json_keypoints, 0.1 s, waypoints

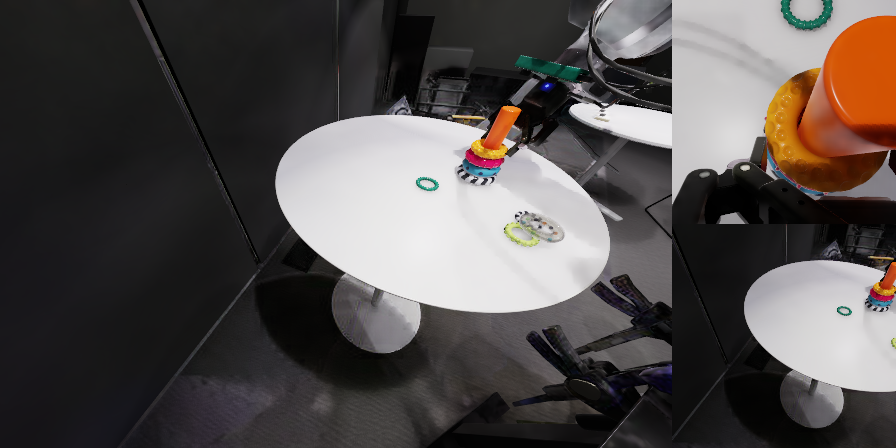R 661 -131 92, 9 50 -86, 98 -19 0, 88. Camera 348 501 364, 62 -30 -73, -43 -90 1
{"arm": {"points": [649.6, -190.3, 195.5, 607.8, -120.4, 92.1, 714.0, -141.1, 91.7]}}

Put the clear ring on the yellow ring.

{"arm": {"points": [607.9, -214.1, 216.8, 565.0, -145.3, 113.1, 671.5, -164.7, 112.6]}}
